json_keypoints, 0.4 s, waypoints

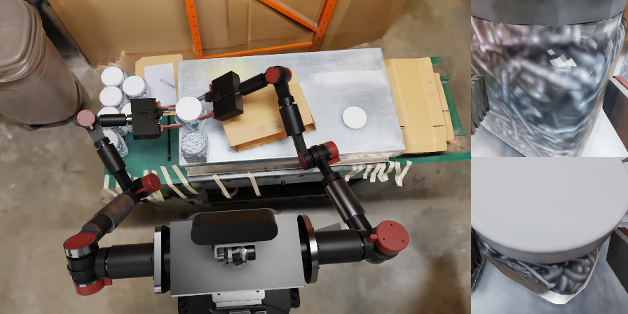R 498 86 280, -3 80 -59, 100 4 0, 67. L 490 181 234, 10 -96 -25, -99 -10 0, 60. Camera -6 -3 1303, 29 -2 -96, -7 -100 0
{"right": {"points": [501.0, -10.1, 351.0, 454.1, 84.7, 279.7, 540.9, 88.0, 279.8]}, "left": {"points": [477.9, 296.6, 264.3, 449.9, 176.9, 234.1, 529.6, 185.1, 234.2]}}

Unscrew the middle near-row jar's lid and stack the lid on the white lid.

{"right": {"points": [488.6, -12.8, 371.4, 458.8, 85.5, 300.2, 528.6, 82.0, 300.4]}, "left": {"points": [478.9, 296.5, 264.3, 452.1, 177.0, 234.1, 529.4, 184.9, 234.2]}}
